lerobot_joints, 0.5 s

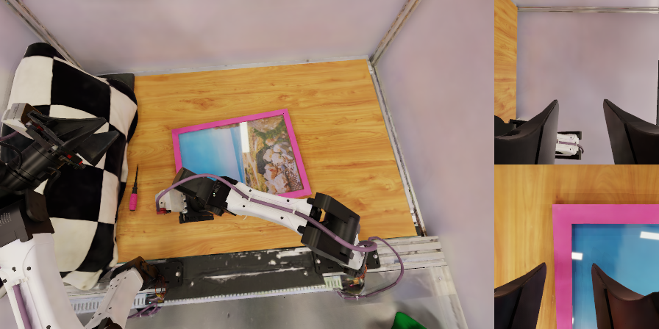R joints 63 119 89 -30 -18 -29, 185 144 60, -7 57 -82, 99 11 -1, 45. L joints 24 63 69 -16 65 -82, 296 248 420, 74 -67 -7, 7 -4 100, 44. Camera 59 -8 844, 32 -2 -95, -8 -100 -1
{"right_j1.pos": 63.1, "right_j2.pos": 118.7, "right_j3.pos": 89.1, "right_j4.pos": -30.3, "right_j5.pos": -18.3, "right_j6.pos": -28.6, "right_grip.pos": 51, "left_j1.pos": 23.5, "left_j2.pos": 62.8, "left_j3.pos": 69.2, "left_j4.pos": -16.0, "left_j5.pos": 65.1, "left_j6.pos": -82.2, "left_grip.pos": 50}

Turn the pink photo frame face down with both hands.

{"right_j1.pos": 63.1, "right_j2.pos": 118.8, "right_j3.pos": 89.0, "right_j4.pos": -30.1, "right_j5.pos": -18.3, "right_j6.pos": -28.4, "right_grip.pos": 50, "left_j1.pos": 24.2, "left_j2.pos": 62.3, "left_j3.pos": 71.7, "left_j4.pos": -12.6, "left_j5.pos": 65.6, "left_j6.pos": -85.7, "left_grip.pos": 50}
